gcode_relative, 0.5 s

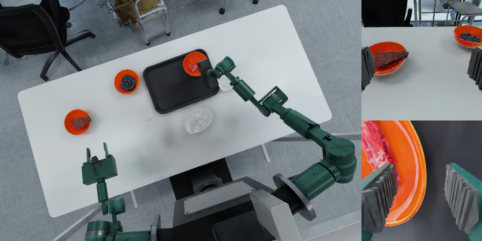R 596 -187 70, 33 3 -94, -94 -11 -33, 40. L 362 469 218, 93 -1 -36, -1 -100 0, 80. Camera 247 59 1296, 10 -3 -99, -32 -95 0

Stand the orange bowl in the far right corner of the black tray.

T1 G91 G1 X-23.0 Y-2.0 Z69.7 A-0.1 B-0.3 C0.3 S71.7
